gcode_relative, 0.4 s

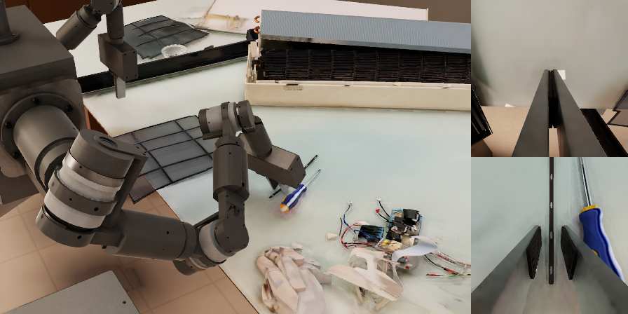R 525 -155 19, 45 17 -88, 36 -93 0, 21. L 363 418 50, -4 0 -100, 5 -100 0, 0. Camera -180 -1076 898, 44 70 -57, 85 -53 0

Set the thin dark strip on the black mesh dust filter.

T1 G91 G1 X0.0 Y0.1 Z-3.9 A0.0 B0.0 C0.0 S20.4
